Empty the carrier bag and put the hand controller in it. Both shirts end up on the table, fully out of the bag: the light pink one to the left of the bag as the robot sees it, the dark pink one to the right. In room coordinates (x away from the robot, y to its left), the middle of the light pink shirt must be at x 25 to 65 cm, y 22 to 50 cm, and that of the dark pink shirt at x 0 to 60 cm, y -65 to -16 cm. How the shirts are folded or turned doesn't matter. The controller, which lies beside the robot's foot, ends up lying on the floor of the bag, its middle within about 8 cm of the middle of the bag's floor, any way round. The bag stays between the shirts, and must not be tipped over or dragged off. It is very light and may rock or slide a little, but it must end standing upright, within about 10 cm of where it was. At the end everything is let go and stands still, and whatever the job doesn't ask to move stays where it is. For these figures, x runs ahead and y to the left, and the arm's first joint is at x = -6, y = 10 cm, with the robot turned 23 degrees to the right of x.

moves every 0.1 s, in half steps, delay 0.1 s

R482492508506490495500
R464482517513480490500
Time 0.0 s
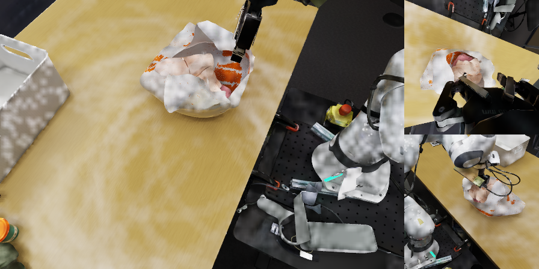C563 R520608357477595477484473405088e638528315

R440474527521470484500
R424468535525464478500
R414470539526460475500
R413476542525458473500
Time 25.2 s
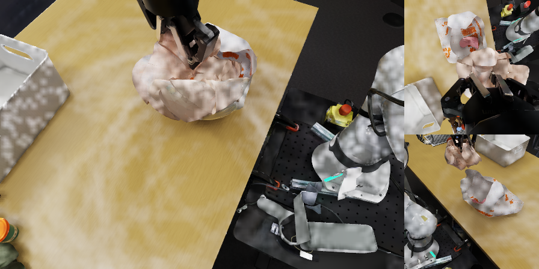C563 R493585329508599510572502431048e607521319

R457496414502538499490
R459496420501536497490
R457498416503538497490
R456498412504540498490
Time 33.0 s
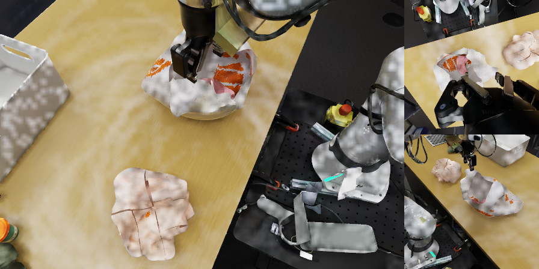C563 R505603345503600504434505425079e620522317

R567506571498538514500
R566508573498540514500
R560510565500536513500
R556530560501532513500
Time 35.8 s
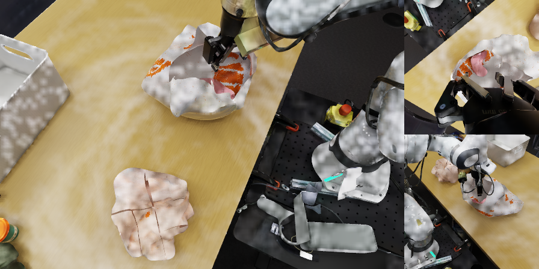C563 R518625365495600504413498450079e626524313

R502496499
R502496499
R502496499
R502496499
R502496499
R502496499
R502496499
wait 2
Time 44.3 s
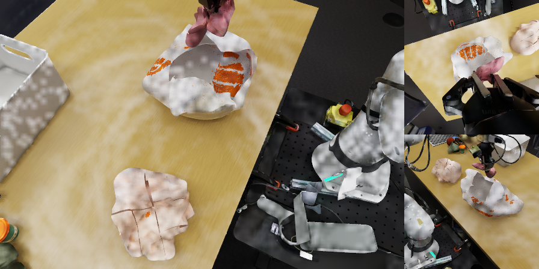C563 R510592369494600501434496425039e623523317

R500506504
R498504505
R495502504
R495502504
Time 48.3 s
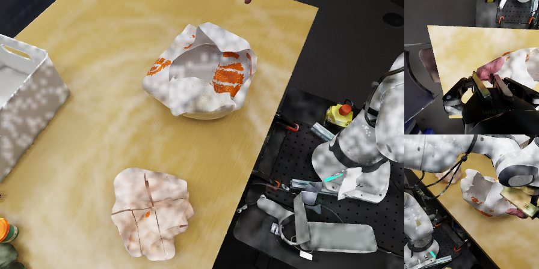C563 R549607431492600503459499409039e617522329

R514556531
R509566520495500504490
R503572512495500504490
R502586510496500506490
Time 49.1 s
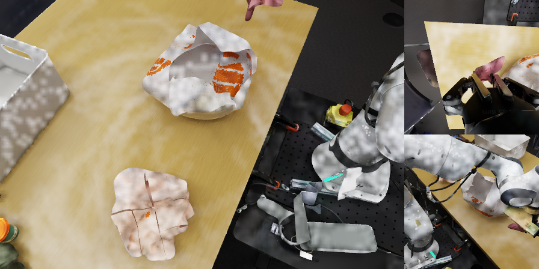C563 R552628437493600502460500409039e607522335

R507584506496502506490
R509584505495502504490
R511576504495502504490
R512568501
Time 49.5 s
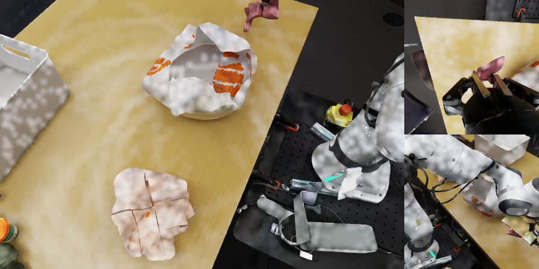C563 R553640438493600502459499409039e602522338

R507544501
R508538499
R507534497498502505490
R507534497499502507490
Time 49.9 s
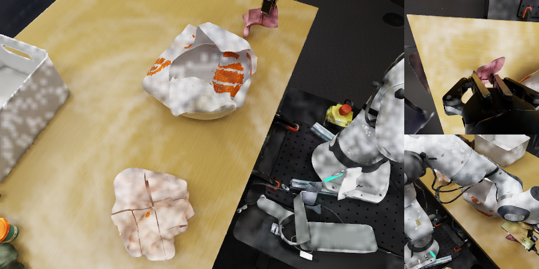C563 R555647438494600501460499409039e597523341

R507526497499502507490
R507524497498502505490
R505520498498502505490
R505520498498502505490
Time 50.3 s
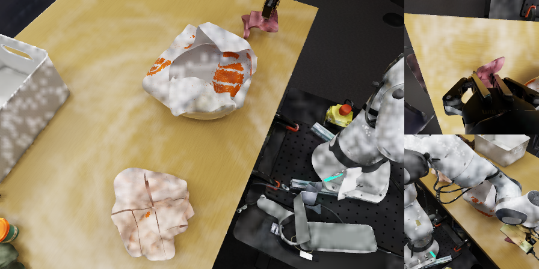C563 R556651438493600502460499408039e595523342

R506520499498502505490
R508522499498502505490
R508522499498502505490
R508518499498502505540
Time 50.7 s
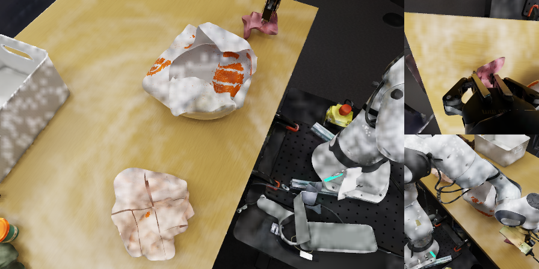C563 R556653438493600502460499408039e594524343

R505514498497502503540
R505510498497502503540
R503506497497502503533
R501504497498502505521
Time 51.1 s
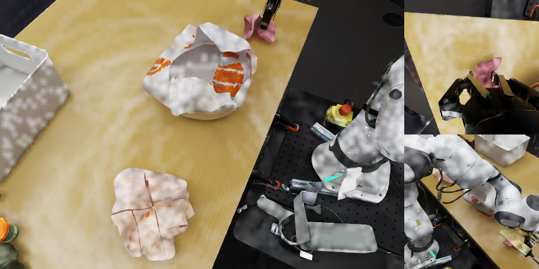C563 R557655438493600502460499408071e593524343

R501502497498502505508
hold
hold
hold
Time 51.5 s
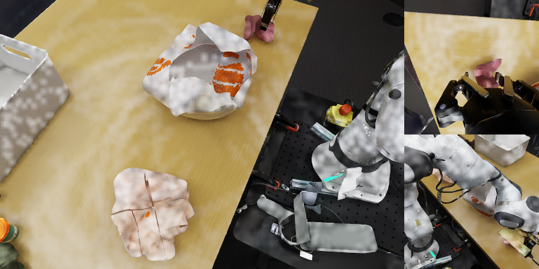C563 R557655437491600501460497409079e593524343

hold
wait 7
R500472500
R503446501
R506400499
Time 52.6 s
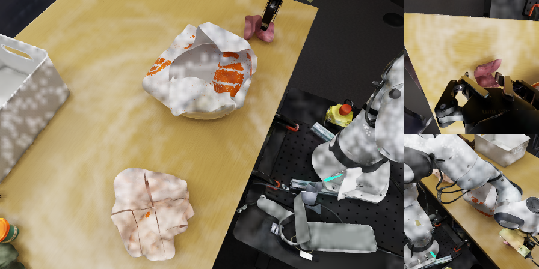C563 R557654438491600501460498409079e595524342

R511358495
R510330478
R513362475
R513362461
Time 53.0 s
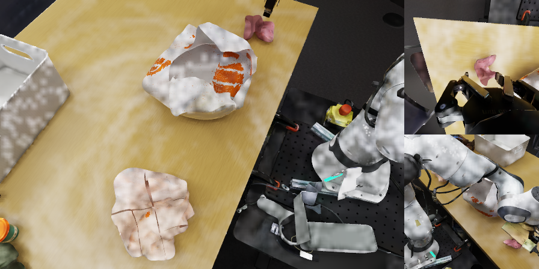C563 R557637438491600501461498408079e604522337

R508396439498506496488
R499416421500508489488
R494432408500508485488
R499454426500506487500
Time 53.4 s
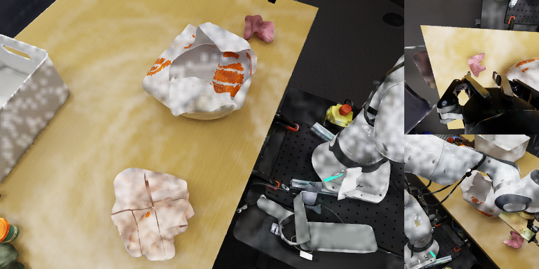C563 R555624430492600500459497409067e614522330

R502470422502508486500
R505478419502508486500
R503482406501508484500
R506482421503508488500
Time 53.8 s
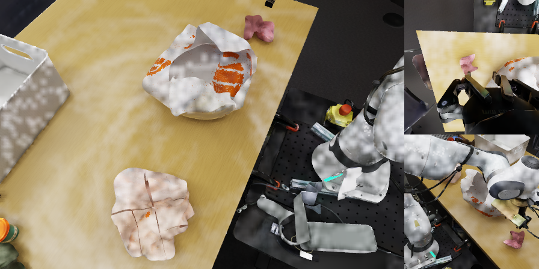C563 R551622419497600500458498409067e619522325

R507480420505508487500
R508478417505508487500
R508478406504508485500
R510478425505508487500
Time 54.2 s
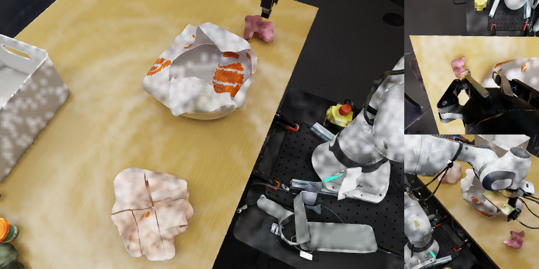C563 R547621407502600499457500410067e623523321

R510478425508508488500
R509478423507510486500
R506478412507510486500
R510480430507508486500
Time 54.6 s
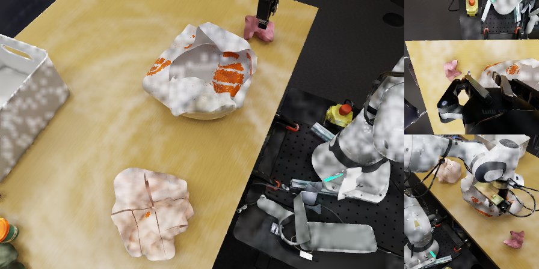C563 R545620396507600499455502411067e625523317

R505480425508508488500
R503480420506508489500
R498480409505508487500
R500482423504508489500
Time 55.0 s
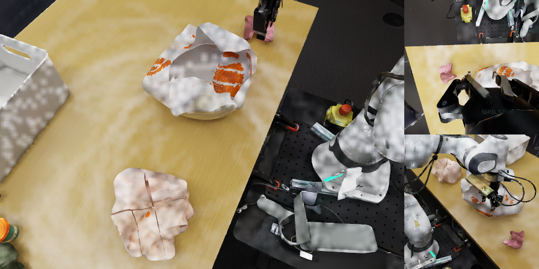C563 R543619385512599501454506411067e627524314

R499482419504508489500
R499484415502510490500
R498484404502510490500
R501484420503510492500
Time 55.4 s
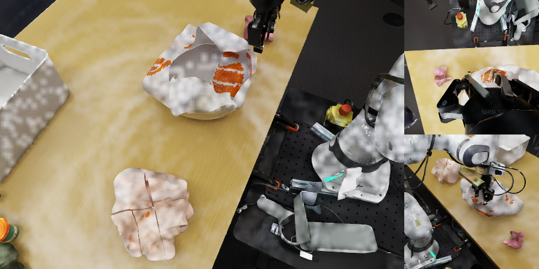C563 R540618373517598501453509412067e628525312

R501486420505510491500
R503488415505510491500
R501488405504510489500
R505488423505510491500
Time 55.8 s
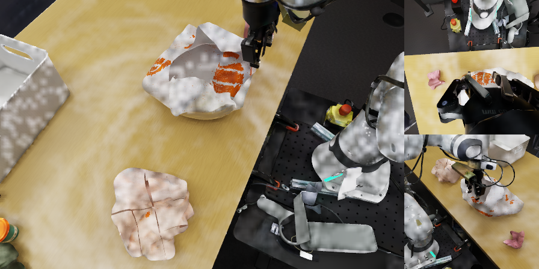C563 R537618360522597501452512413067e628525311

R505488423506508493500
R506490421504508494500
R505492410504508494500
R508492426504508494500
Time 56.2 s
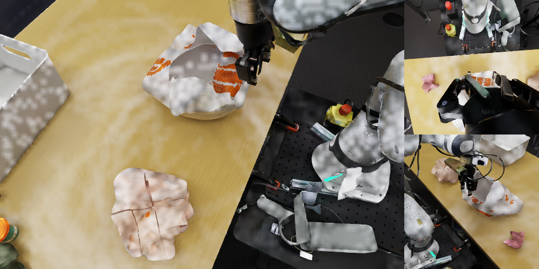C563 R535619349525597500451513413067e628525311

R508494426506508493500
R508496422504508494500
R506498412504510494500
R507496429504508494500
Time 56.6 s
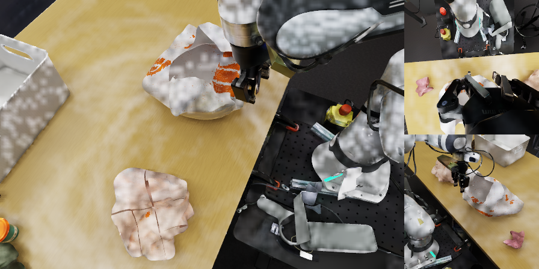C563 R533620338527596500451514414067e628525311

R509498428506508493500
R507500424506508493500
R505504414505508491500
R506504431505508491500
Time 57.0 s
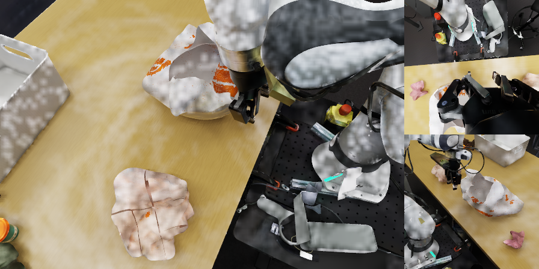C563 R532621326528596500450515415067e628525310

R504506428505508491500
R501508425502508490500
R498510413502508490500
R497506431504506489500
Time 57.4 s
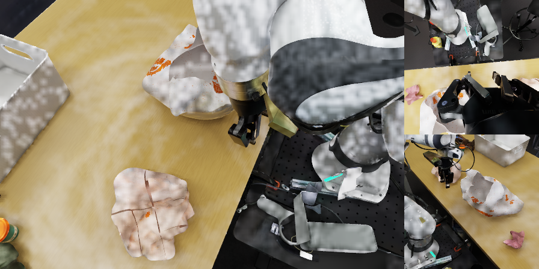C563 R533623314530595500449516415067e627525310

R494510428505506491500
R492514425504508489500
R491518412502508490500
R490514430503508492500
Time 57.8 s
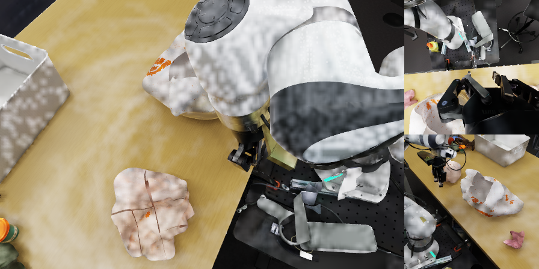C563 R533626303534594500449518416067e624524310

R494528434503506492500
R500540436504508494500
R503550435504508494500
R514564443504506494500
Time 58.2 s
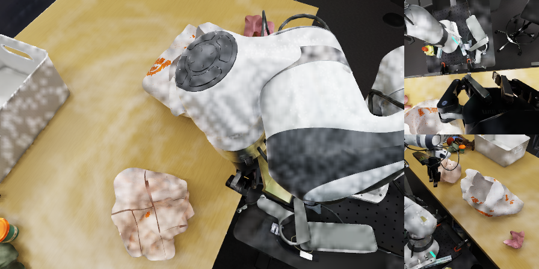C563 R533631293536593500449520416067e619523311

R523576454505506496500
R527576468505506496500
R533580481504506498500
R534582489504504498500
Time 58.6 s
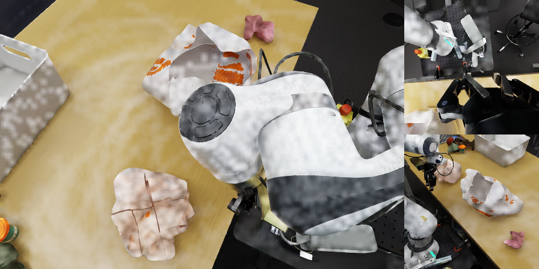C563 R536642288537593500449521417067e614522311

R534576493504504498500
R536576497504504498500
R533572496504504498500
R531566497504506498500
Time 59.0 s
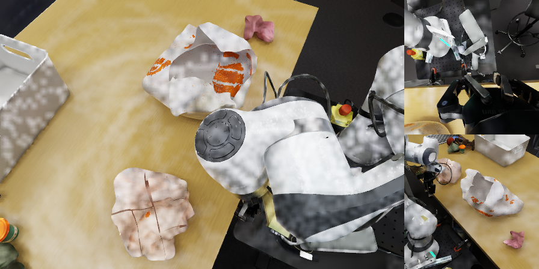C563 R541654287537593500449520416067e610522311

R526556495504504498500
R519536494504504498500
R515530493
R514524492
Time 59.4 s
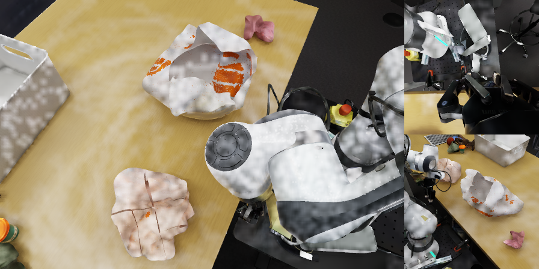C563 R544661288538593500449521417067e607521311

R515524493
R515524493
R513522494
R513522494
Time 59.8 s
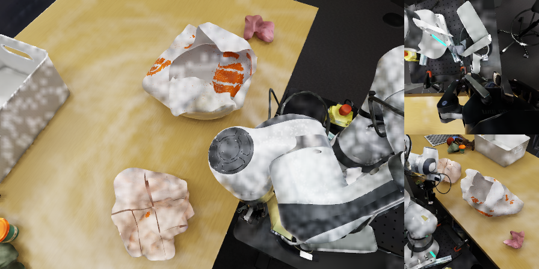C563 R545665288537593500449521417067e604521311

R512522492
R512520492
R510514493
R507508492
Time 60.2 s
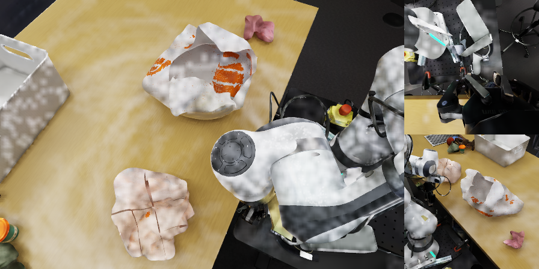C563 R546667288538593500449521417067e603521311

R506504493
R506502493
R506502493
R504502494
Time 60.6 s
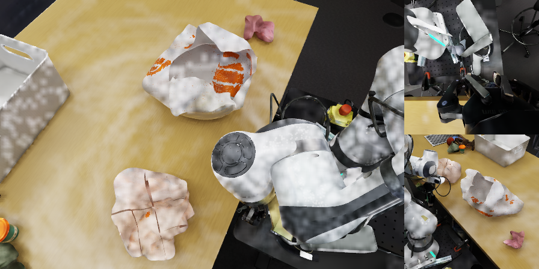C563 R546667287538593500448521417067e602521311

R503502497
hold
hold
hold
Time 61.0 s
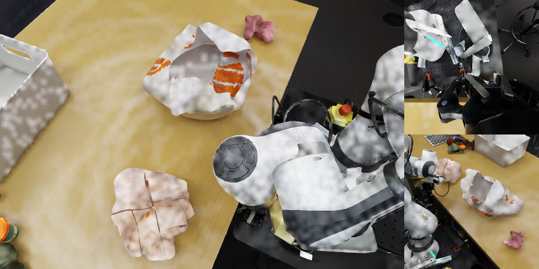C563 R547667287538593501448522418067e602521311

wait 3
R506518504
R511536506500502500500
R520554506
R527564505
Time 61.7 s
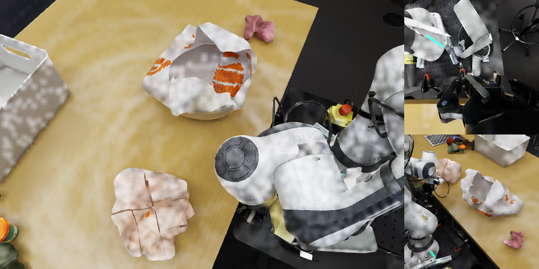C563 R547671288537593500447522418067e599521312

R529568502
R529568500
R528566498
R526566499
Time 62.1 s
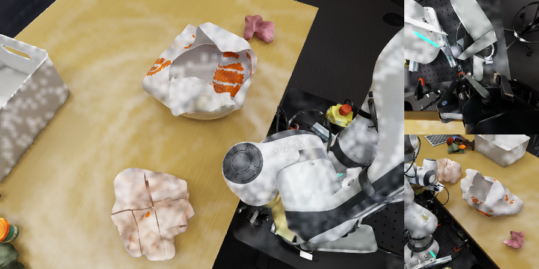C563 R552681288537593499446521419067e590522313

R526562499
R524560500
R522554501
R521548502
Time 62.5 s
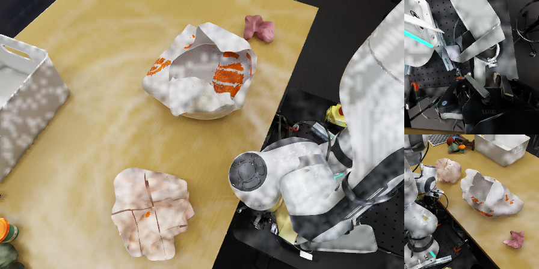C563 R555689288537593500446522419067e579525314

R516540501
R512534503
R510526502
R508520503
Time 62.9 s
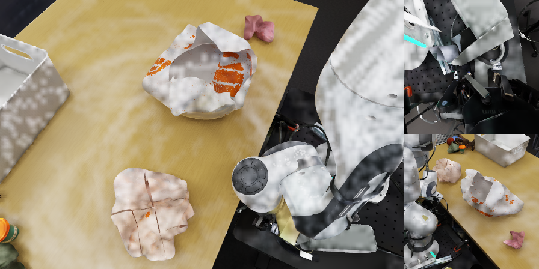C563 R558695288538592499446522419067e571528315

R503512503503498501460
R501506502503498501460
R501506502503498501460
R500500500500500500500
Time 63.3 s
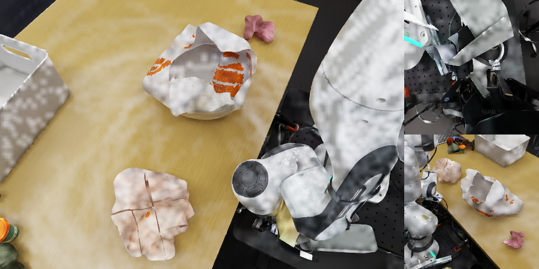C563 R557695286537593499446521418041e569529315

R500500500500500500510
R500500500500500500510
R500500500500500500510
hold
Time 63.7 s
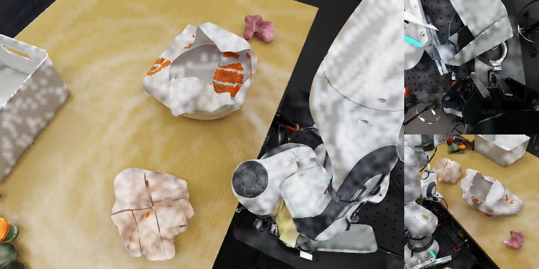C563 R557695286537593499446521418051e569529315

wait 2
R501498502
R503496503502500499500
R504494505
R504494505504500498500
R504494505504498498460
R504494505504498498460
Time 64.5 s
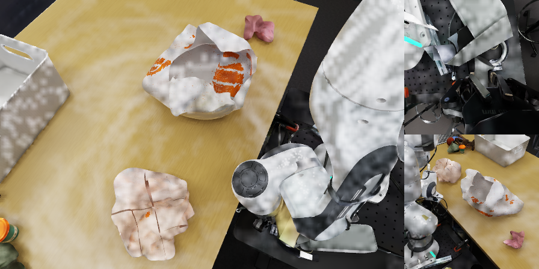C563 R557695286537593499446521419050e569529315

R504494505504498498460
R505494506504498498460
R503494507504498498460
R503494507504498498460
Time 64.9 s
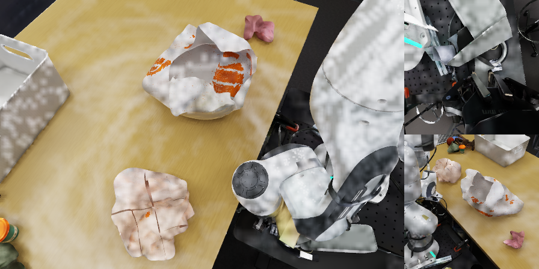C563 R557695286537593499446521419041e569529315

R503494507
R503494507
R503494507
R503494507
R495482502
R488470497
R468460488504498505490
R448452477504498509490
